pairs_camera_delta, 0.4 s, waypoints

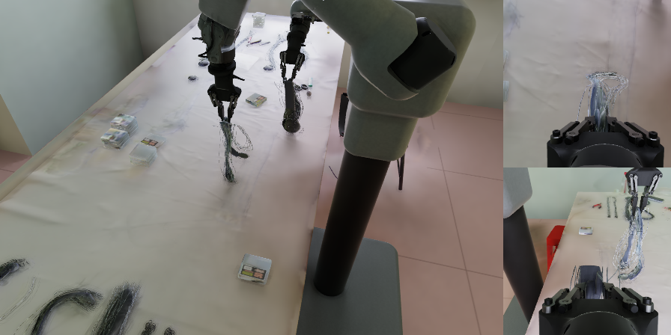R 126 -304 1229, -20 94 -28, -98 -17 15, 25. L -75 -139 1039, 0 70 71, 98 14 -14, 17. Camera 824, 1 -75 -66

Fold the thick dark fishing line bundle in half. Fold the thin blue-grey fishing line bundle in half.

R: position x=-12 y=+60 z=-26 rotation rx=-0.2 ry=+0.0 rz=-0.8 grip=-6 | L: position x=-16 y=+58 z=-30 rotation rx=-0.9 ry=-0.2 rz=+0.2 grip=-7
